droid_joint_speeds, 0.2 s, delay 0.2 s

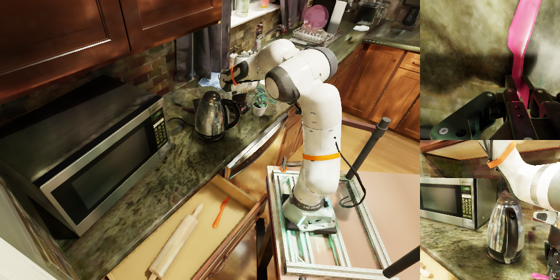R joints -15 17 -47 -121 19 128 -154, 284 -473 14, 0 6 -100, -99 15 1, 13. Camera 344 591 843, 6 -72 -69, -100 -9 0

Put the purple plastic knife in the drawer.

[-0.01, 0.00, 0.01, 0.00, 0.00, 0.00, 0.00, 1.00]
